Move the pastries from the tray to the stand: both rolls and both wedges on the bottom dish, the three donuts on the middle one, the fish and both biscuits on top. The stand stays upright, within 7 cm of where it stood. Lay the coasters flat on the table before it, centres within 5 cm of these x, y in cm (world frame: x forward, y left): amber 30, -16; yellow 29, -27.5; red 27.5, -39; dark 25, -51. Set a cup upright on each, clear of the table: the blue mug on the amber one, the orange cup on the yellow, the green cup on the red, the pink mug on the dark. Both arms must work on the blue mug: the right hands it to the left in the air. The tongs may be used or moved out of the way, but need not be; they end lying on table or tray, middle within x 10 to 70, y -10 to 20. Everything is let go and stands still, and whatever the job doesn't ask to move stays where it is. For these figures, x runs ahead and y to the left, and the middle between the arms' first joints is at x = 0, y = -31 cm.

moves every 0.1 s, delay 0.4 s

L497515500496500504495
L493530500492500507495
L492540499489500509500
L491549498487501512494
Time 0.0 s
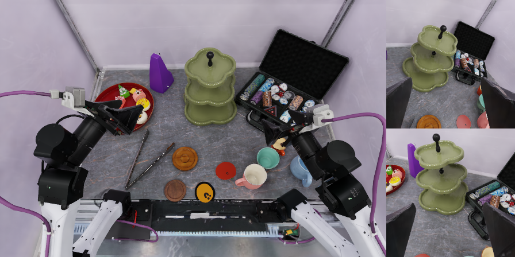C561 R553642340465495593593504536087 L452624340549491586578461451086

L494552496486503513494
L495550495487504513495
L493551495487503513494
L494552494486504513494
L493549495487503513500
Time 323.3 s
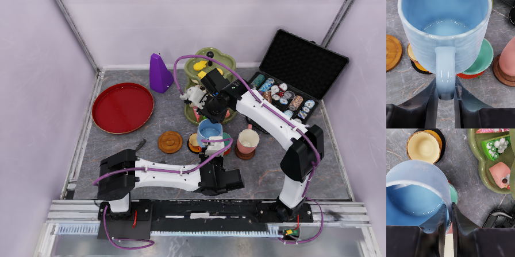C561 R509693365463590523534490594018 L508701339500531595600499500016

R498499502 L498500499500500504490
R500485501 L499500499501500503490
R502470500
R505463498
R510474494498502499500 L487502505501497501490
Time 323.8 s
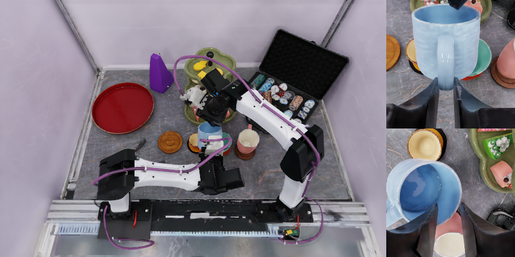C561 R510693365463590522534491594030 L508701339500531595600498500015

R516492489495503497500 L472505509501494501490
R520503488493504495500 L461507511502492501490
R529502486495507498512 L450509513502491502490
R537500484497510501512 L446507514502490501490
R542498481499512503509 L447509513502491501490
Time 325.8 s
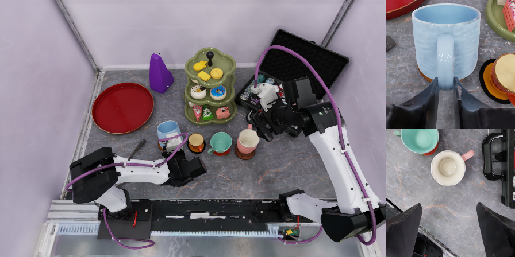C561 R554673347462579547573494568074 L470715350475528593596499526015

R517512489495502503507 L495526495493502502490
R517511490496502503500 L495527495492502503490
R512510491496500503500 L495527494492502503490
R507511492497499502500 L494527494491502503490
R506511492496499502500 L494528494491503503490
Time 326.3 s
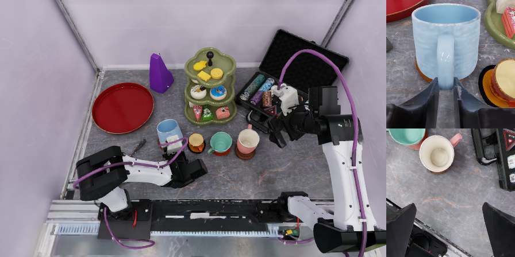C561 R565672342465577554581496559086 L470717351474522594596496528015

R505511493497499502500 L494528493491503503490
R506510494496499502500 L494528493490503503490
R503510496496499502500 L494530493490503503490
R500511497496498502500 L494532493490503504490
R498510498496498502500 L495532493490503504490
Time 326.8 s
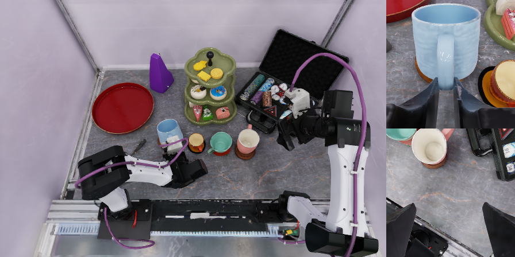C561 R570672340466576556583497555087 L470717351473520594596495528015

R498510499496498501500 L494531493489503504490
R499510499496498501500 L494531492488503504490
R499510499496499501500 L494530491487504504490
R499510499497499501500 L494530491487504504490
R500508499497499501500 L494530491488503504490
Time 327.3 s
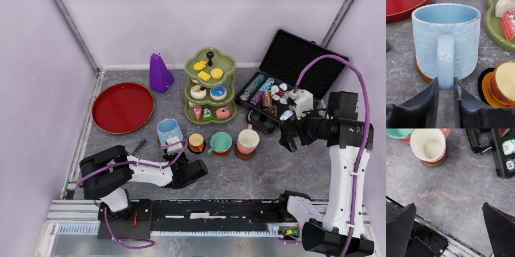C561 R571672339465575556584498555087 L470718352473518594596494529015

R500504500 L494530491487504504490
L495528492487504504490
L498521493489503502490
L503511496492502499490
L505506498495502498490
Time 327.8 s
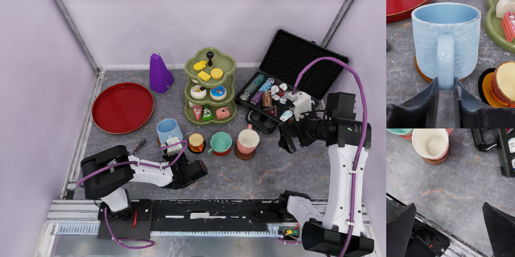C561 R571674338464577553583500556087 L470719352472518594596495529016

L506503499497502497490
L506502499498501498490
L505502499497501498490
L504502499498501499490
L505501500498501498490
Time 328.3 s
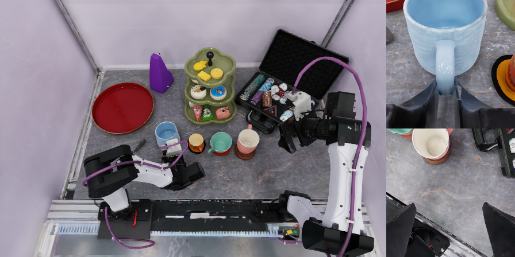C561 R571674338464577552583501556087 L467724350473524593596500528015

L505501500
L504501499
L503499500
L502497500
L501497501
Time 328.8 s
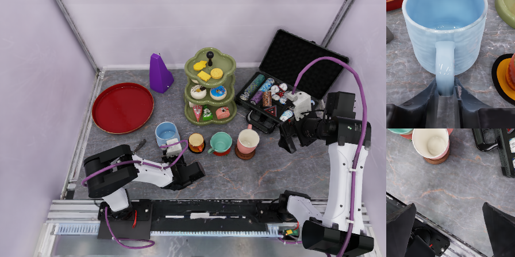C561 R571674338464577552583501556087 L467725350473526593596501527016

L501497501
L500497502
L500496502
L501497501502500499530
L501497501502500499530
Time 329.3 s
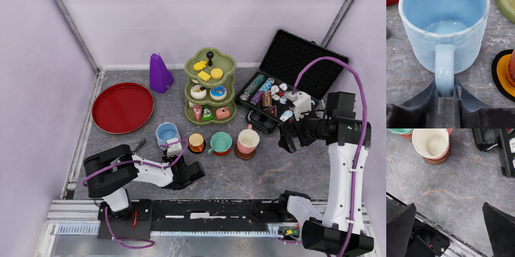C561 R571674338464577552583501556087 L468726350474528592596501527015

L501497501502500499528
L498494503504499500500
L498494503504498500500
L497494502504498500500
L497495502504498501500
L501489488504499501500
L505485475503499501500
